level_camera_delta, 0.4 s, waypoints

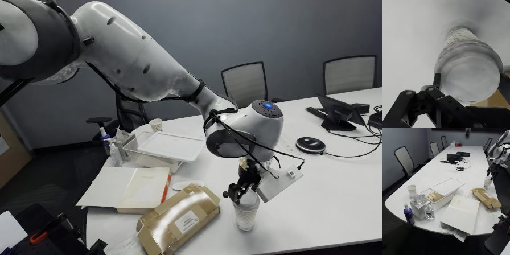R 119 512 442, -8 98 17, -86 2 -52, 73. Camera 653, -6 47 88, 99 12 0

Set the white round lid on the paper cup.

R501508499499500502460
